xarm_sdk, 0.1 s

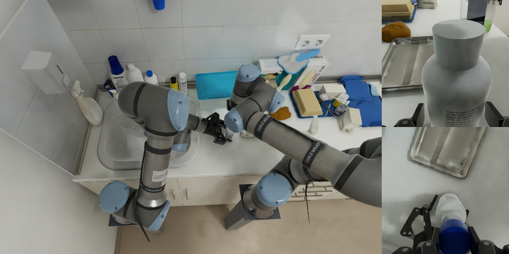R 345 -207 177, 0 0 -100, -92 -38 0, 37. L 343 -212 35, -7 -87 -49, -100 8 0, 75. Camera -195 12 1015, 52 -1 -85, -4 -100 -1
right.set_servo_cartesian([344.7, -207.0, 176.9, 179.9, 0.1, -67.4])
right.set_gripper_position(361)
left.set_servo_cartesian([342.7, -211.9, 34.6, 179.9, -60.9, -94.7])
left.set_gripper_position(724)

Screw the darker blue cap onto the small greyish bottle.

right.set_servo_cartesian([344.8, -207.1, 176.7, 179.8, 0.1, -67.4])
right.set_gripper_position(4)
left.set_servo_cartesian([343.6, -212.4, 34.5, 180.2, -60.8, -94.9])
left.set_gripper_position(686)
